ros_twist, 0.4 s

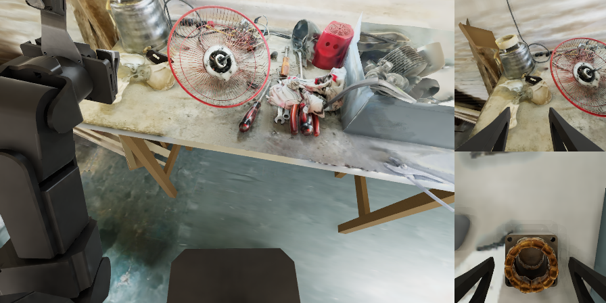R 606 -656 46, 41 -3 -91, -8 -100 0, 86. L 533 238 218, 96 -3 -27, -9 -97 -22, 44. Base. Camera 216 26 432, 50 0 -87, -1 -100 0

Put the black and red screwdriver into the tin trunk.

right_twist: {linear: {x: 0.005, y: 0.010, z: 0.000}, angular: {x: 0.00, y: -0.01, z: 0.03}}
right_gripper: {position: 0.086}
left_twist: {linear: {x: 0.000, y: -0.001, z: -0.001}, angular: {x: 0.00, y: 0.00, z: 0.00}}
left_gripper: {position: 0.045}
cmd_vel: {linear: {x: 0.000, y: 0.000}, angular: {z: 0.000}}
